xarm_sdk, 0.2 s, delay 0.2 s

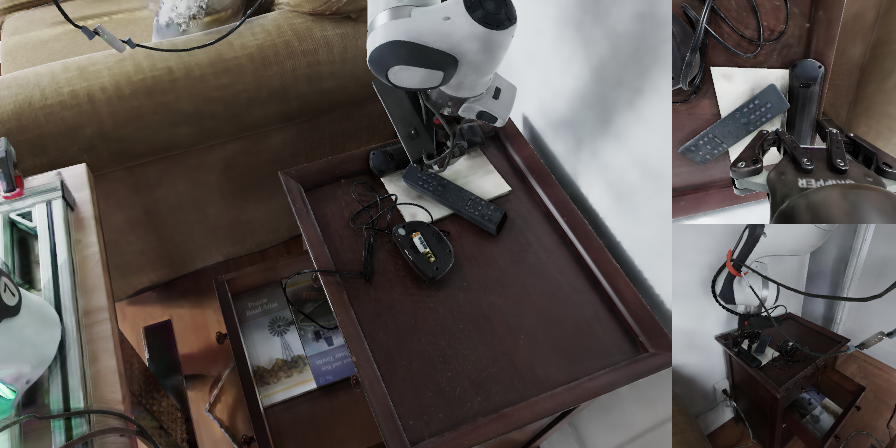R 660 185 273, -2 22 -97, -6 97 22, 59. Camera 303 -386 1026, 18 52 -83, 95 -32 0
arm.set_servo_cartesian([660.0, 184.7, 272.7, 167.1, -0.3, -176.5])
arm.set_gripper_position(563)

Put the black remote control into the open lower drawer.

arm.set_servo_cartesian([659.0, 184.3, 273.0, 166.9, -0.5, -176.4])
arm.set_gripper_position(91)
